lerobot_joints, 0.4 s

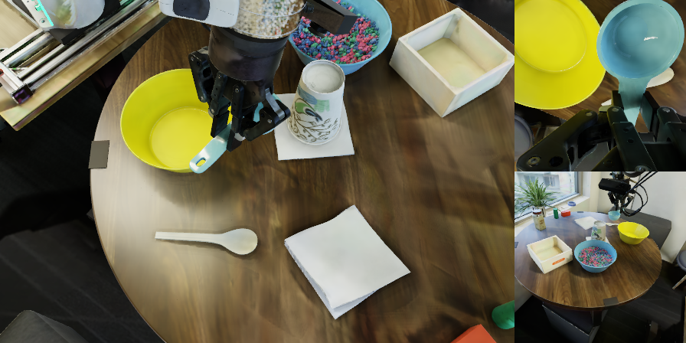R joints 7 20 -15 -87 -12 108 87, 657 -137 144, -2 -28 -96, 100 -3 -1, 24. Camera 881 -328 615, -30 33 -89, 74 67 0
{"j1.pos": 6.5, "j2.pos": 20.2, "j3.pos": -14.9, "j4.pos": -86.9, "j5.pos": -12.2, "j6.pos": 107.5, "j7.pos": 87.1, "grip.pos": 27}

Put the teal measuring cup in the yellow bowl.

{"j1.pos": 10.8, "j2.pos": 11.1, "j3.pos": -16.9, "j4.pos": -98.0, "j5.pos": -19.4, "j6.pos": 104.7, "j7.pos": 104.0, "grip.pos": 0}
